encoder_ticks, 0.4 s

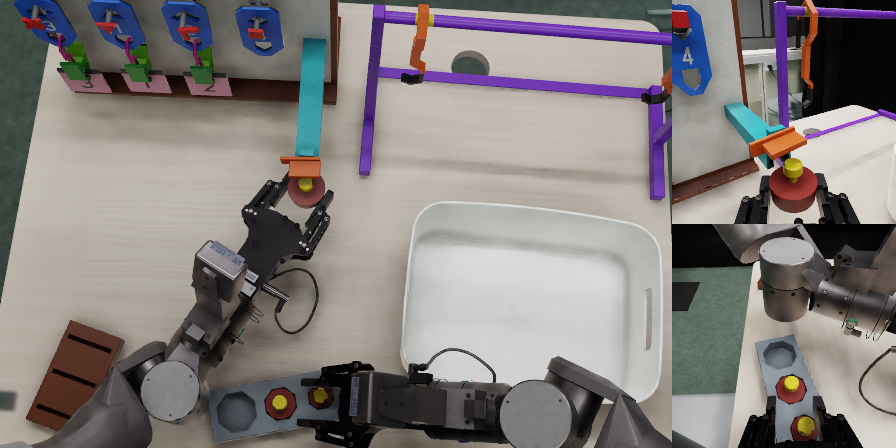R joints 10 44 -69 -97 11 -3 24, 191 39 56, 2 87 -50, 100 -2 0, 34. L joints -5 29 61 -73 -21 -37 21, 420 62 95, 87 -49 0, -49 -87 0, 41. Camera 124 9 975, 28 2 -96, 7 -100 0
2159,2552,1265,939,2177,2011,2324,34,1995,2375,2746,1218,1806,1622,2288,41

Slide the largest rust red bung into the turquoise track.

2159,2552,1265,939,2177,2011,2324,34,1974,2364,2743,1241,1788,1624,2268,30
